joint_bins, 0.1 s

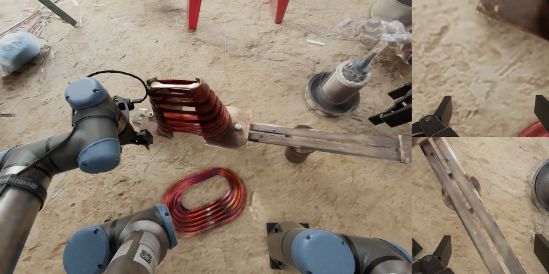R joints -97 -65 -110 -88 100 -54, 327 -413 350, 14 14 -98, 72 -69 0, 88. L joints -71 -69 -140 -64 91 9, 298 245 112, -7 -1 -100, 16 -99 0, 88. Camera 83 -9 773, 37 2 -93, 2 -100 -1

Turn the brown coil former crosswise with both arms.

127 126 126 126 125 115 255 132 120 134 128 126 107 254
